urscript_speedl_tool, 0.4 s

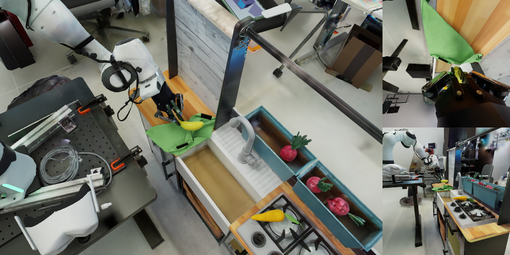R -52 864 528, 45 81 -36, 65 -2 76, 15. Camera 970, -1 87 50, 100 1 0

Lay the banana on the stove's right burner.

speedl(in_tool([-0.231, -0.081, 0.124, -0.06, 0.02, 0.04]), a=5)
rq_move(255)
